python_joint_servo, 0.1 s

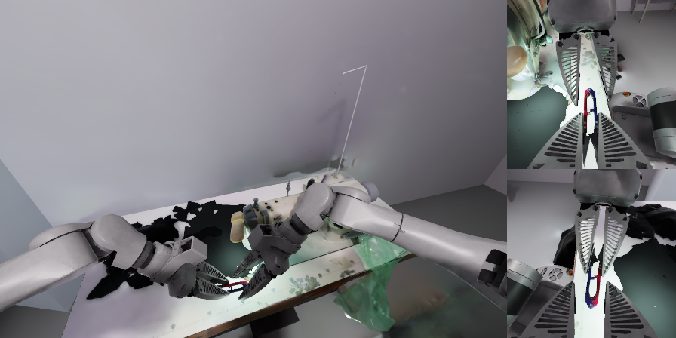R joints -11 -46 -61 -113 12 -30 65, 355 62 80, -21 62 -76, 94 33 0, 52. L joints 64 68 7 -131 -23 35 -51, 349 108 77, 11 -63 -77, -98 -17 0, 24. Base. Camera 49 23 667, 84 1 -54, 1 -100 0
right.servo_j([-0.188, -0.799, -1.060, -1.969, 0.209, -0.517, 1.133])
right.gripper.move(0.052)
left.servo_j([1.117, 1.194, 0.128, -2.288, -0.406, 0.607, -0.888])
left.gripper.move(0.024)
base.move(0.000, 0.000, 0.000)

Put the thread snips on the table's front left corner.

right.servo_j([-0.184, -0.830, -1.037, -1.990, 0.226, -0.520, 1.152])
right.gripper.move(0.054)
left.servo_j([1.235, 1.215, 0.000, -2.281, -0.424, 0.566, -0.871])
left.gripper.move(0.000)
